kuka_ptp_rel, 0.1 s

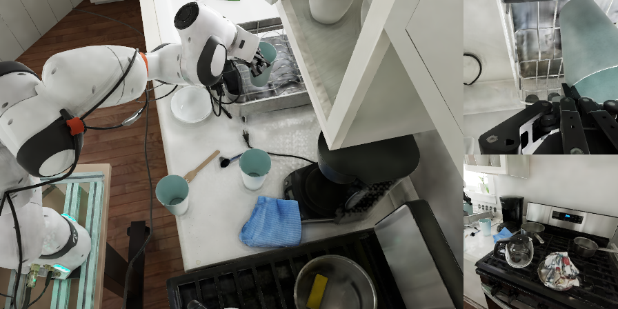R joints 11 14 25 -111 -41 158 59, 614 416 212, 58 22 -78, -19 97 13, 2. Camera 473 -337 1136, 3 45 -89, 100 -6 0

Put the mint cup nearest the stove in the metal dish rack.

GRIP(0.1)
